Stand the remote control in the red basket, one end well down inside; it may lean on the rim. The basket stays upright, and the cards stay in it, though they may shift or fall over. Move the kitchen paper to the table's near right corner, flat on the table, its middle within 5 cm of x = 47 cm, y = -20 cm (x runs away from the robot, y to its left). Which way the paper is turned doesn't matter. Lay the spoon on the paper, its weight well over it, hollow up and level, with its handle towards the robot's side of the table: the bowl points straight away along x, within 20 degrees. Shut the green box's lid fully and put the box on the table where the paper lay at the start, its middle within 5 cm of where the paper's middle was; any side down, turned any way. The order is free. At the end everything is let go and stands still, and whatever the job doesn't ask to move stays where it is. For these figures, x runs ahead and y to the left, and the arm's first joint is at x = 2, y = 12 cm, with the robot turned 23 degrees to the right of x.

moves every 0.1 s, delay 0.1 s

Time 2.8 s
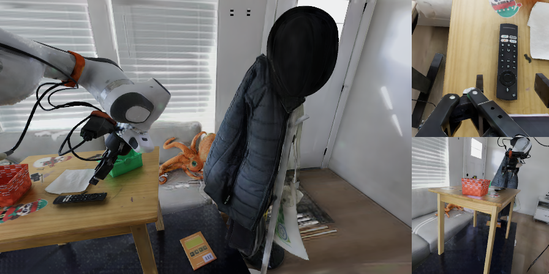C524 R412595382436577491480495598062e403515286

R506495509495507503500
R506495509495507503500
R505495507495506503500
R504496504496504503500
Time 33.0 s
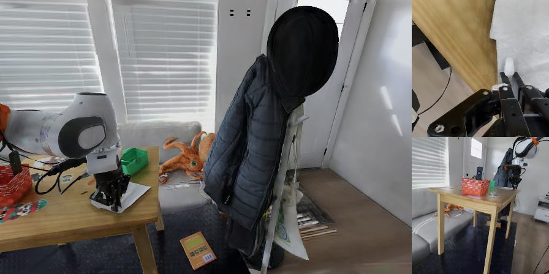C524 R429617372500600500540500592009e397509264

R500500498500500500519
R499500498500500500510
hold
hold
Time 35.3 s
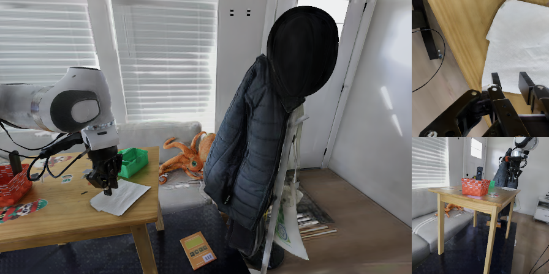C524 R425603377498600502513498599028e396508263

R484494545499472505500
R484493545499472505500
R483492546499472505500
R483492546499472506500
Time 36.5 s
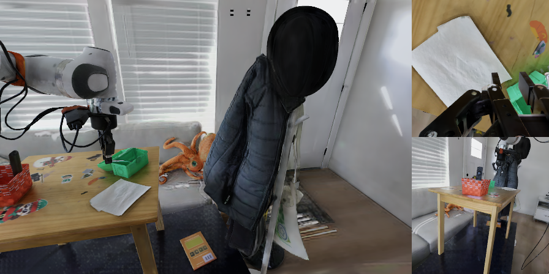C524 R412592404489599498439495579028e396515288

R487498537499479505500
R491501530499485504500
R493502527500488504500
R493503525500489504500
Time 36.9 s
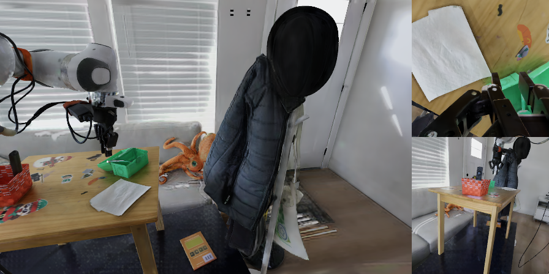C524 R409590410488599495427494568028e396519296

R493502523500489504500
R493502522500489504500
R492503522500490504500
R492503521500490504500
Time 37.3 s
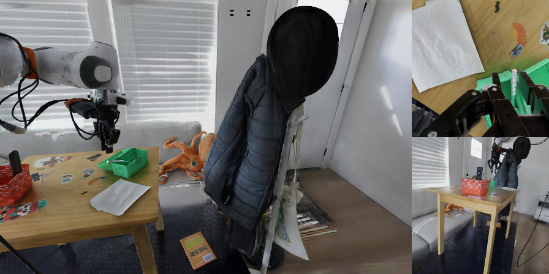C524 R408588414487599494421493561028e396521300

R492504520500491503500
R494505517500493503500
R495506515500495503500
R496507513500496503500
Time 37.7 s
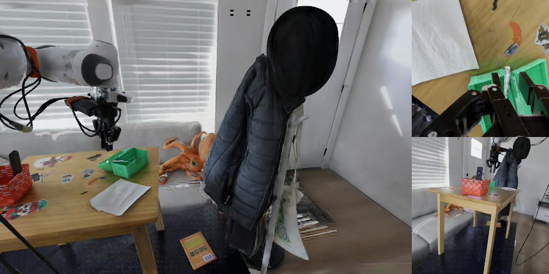C524 R407587416487599494418493557028e396523302

R496507511500496503500
R495507511500497503500
R495507510500497503500
R496507509500497502500
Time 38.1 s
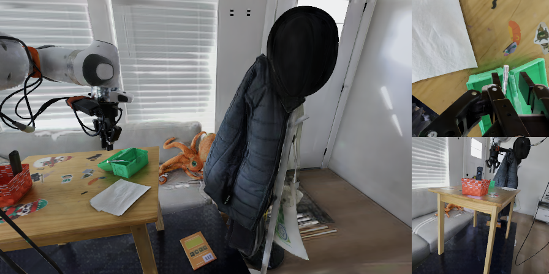C524 R407588417486599494417492556028e397524303

R497506507
R499503504
hold
R500498499
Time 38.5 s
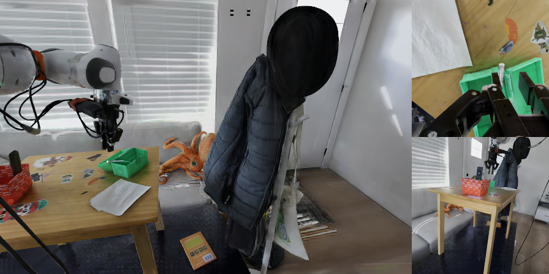C524 R406590419485599493416491554028e397526306

R500497498
R500498498
R499499498
R499500498
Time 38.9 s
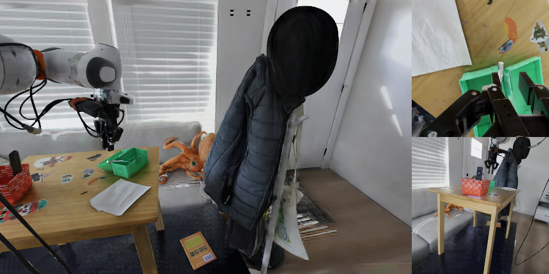C524 R406589419485599493416491554028e397526306

R499500498
R499500498
R499500498
R500500498
R498510497
R497519496
R496525495
R496526497
R496522498502501500500
R496518498
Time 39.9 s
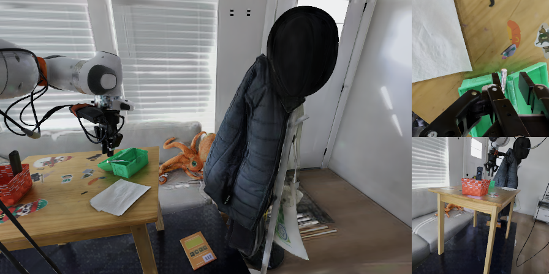C524 R405596418484598491416491554028e397526306

R496514498
R497511499
R497509499
R497509500
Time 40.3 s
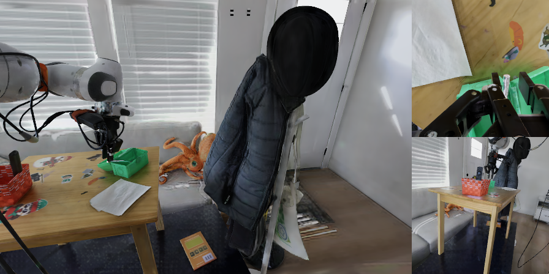C524 R405600418484598491417491554028e397526306

R497510500
R497509500
R498506500
R498504501
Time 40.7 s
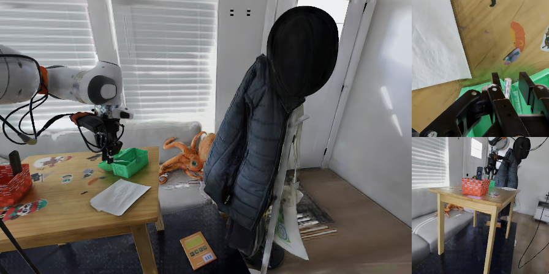C524 R404602417484598491417491554028e396525305

R499502501
R499501501
R499501502
hold
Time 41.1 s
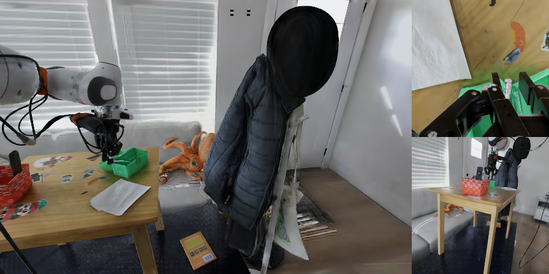C524 R404602418484598492417491554028e396525305

R499501500501501499472
R500501499500501499472
R501500500500501500475
R502500500500501500485
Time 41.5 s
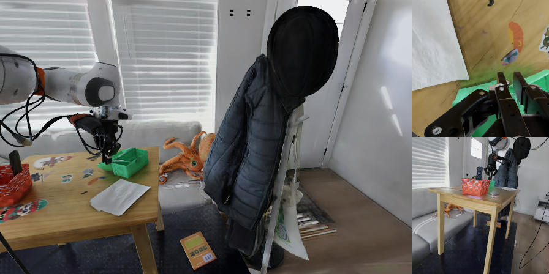C524 R403603417484599493417490554008e396524304

R502500501500501500492
R501500501500500500492
R500500501500500500492
hold
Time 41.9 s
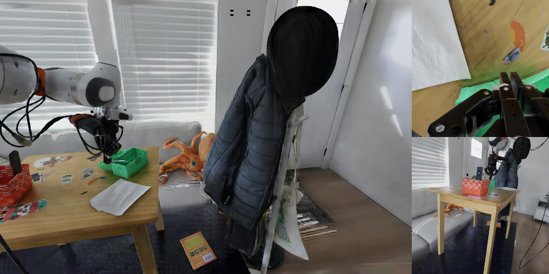C524 R404603417484599493417490555007e396524303

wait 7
R499476497501498500492
R498453493502496500492
R504438481504490499492
R510432468506484499492
R520447457507480498492
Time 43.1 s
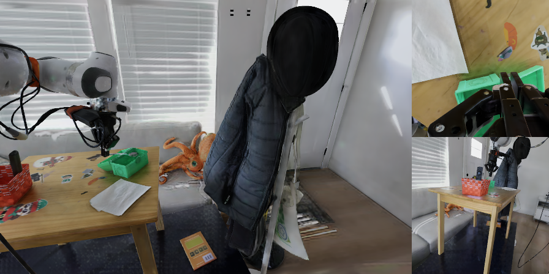C524 R404590416484599498414487549007e396521299

R526466450508478498492
R524485454505481498492
R525496455506480498492
R526500457508479497492
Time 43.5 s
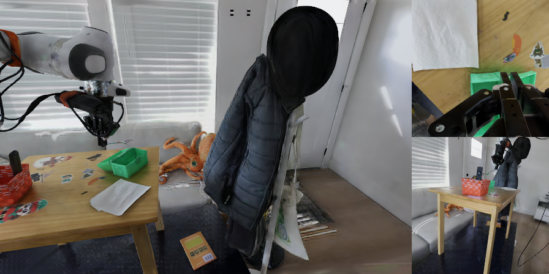C524 R410579405484599502406484531007e396514286

R522502464507482497492
R524502460508481496492
R526502458509479496492
R522502464508482496492
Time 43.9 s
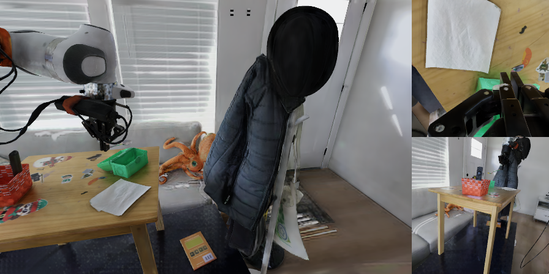C524 R416579396484598507402483513007e397511275

R523506461509482497492
R524509460510480497492
R520510466508483497492
R520517466508483497492
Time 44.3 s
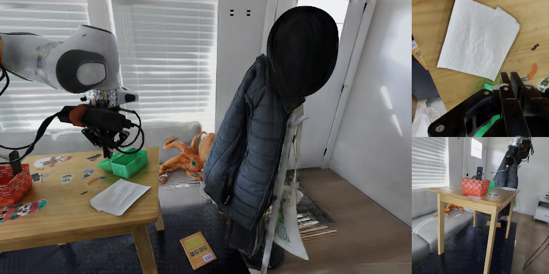C524 R422581388483598512401484497007e397509265

R518522468509482498492
R518526469509482498492
R516532471509484498492
R514536474508486498492
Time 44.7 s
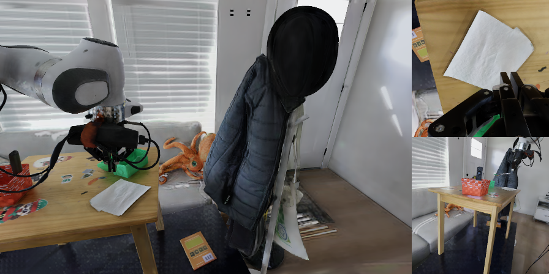C524 R428588379482597516403486480007e397508257

R512539477508486498492
R508529483506489499492
R506529489505493499492
R504527494504495499492
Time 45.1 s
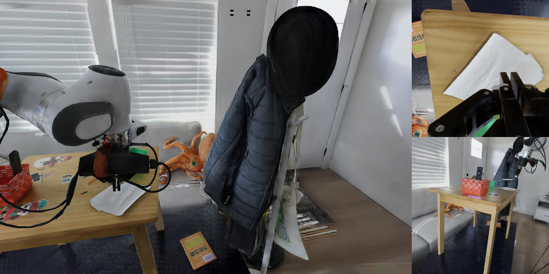C524 R432601372480596519406487468007e398508253

R503527497503496498492
R503525499502497498492
R503522501502497498492
R504515503502497499492
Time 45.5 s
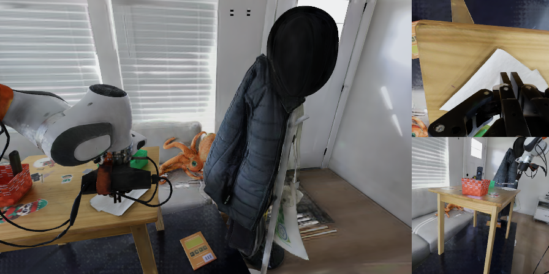C524 R431609371480596520407488467007e398508253

R504512504501498499492
R505509504
R505509505
R504509505501498499492
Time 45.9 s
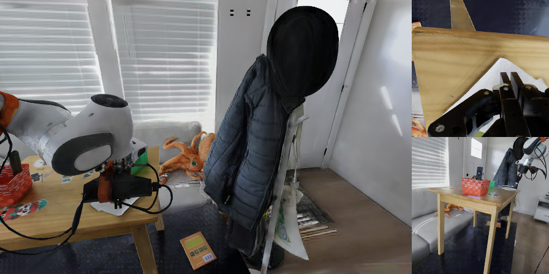C524 R431613370480596520407488467007e398508254

R504509505502498499492
R504509505502497498492
R504507505501497498492
R503504505501498498492
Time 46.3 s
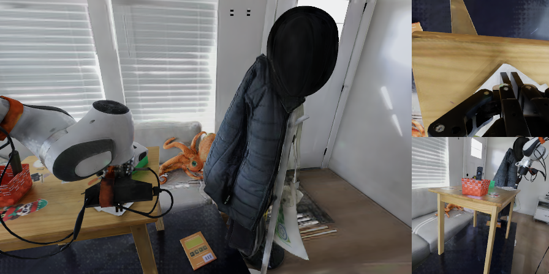C524 R432616370480596521407488466007e398508256

R503501506
R503500506
R503500505
R503500505
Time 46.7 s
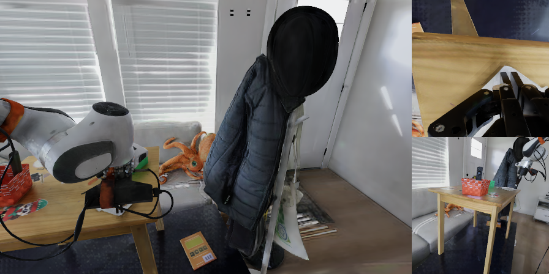C524 R432617370481596521407488466007e398508256

R503500505
R502500504
R502499503
R501499503
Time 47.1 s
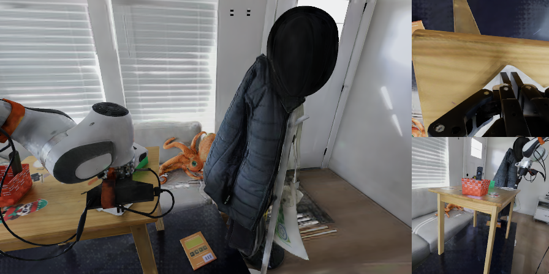C524 R432617371481596521407490465007e398508256

R501499502
R501499502
hold
hold
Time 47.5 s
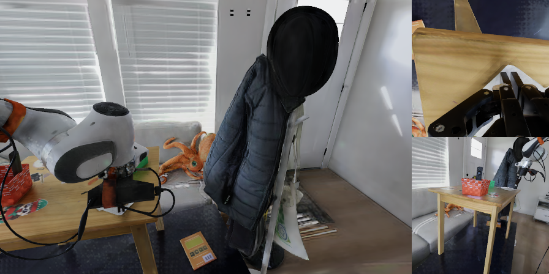C524 R433617371482596521407490465007e398508257

hold
hold
hold
R498499499
hold
